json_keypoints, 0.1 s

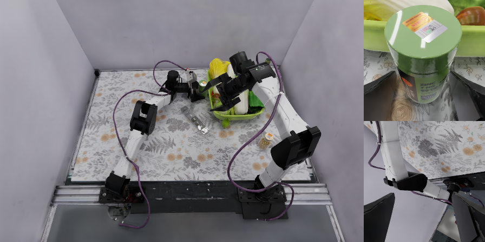R 307 -79 279, 25 53 -81, -72 -46 -52, 75. L 556 -77 30, 9 -99 -12, -100 -9 2, 72. Camera -197 11 943, 52 3 -85, 0 -100 -3
{"right": {"points": [277.7, -141.8, 376.4, 341.3, -56.8, 303.1, 273.0, -100.7, 254.2]}, "left": {"points": [545.1, 41.4, 44.2, 509.8, -81.5, 31.0, 601.4, -73.2, 29.4]}}

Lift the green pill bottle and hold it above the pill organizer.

{"right": {"points": [277.6, -141.6, 376.6, 341.6, -56.5, 303.4, 272.8, -100.9, 254.1]}, "left": {"points": [545.5, 42.4, 49.0, 509.7, -80.4, 35.8, 601.8, -72.4, 35.5]}}
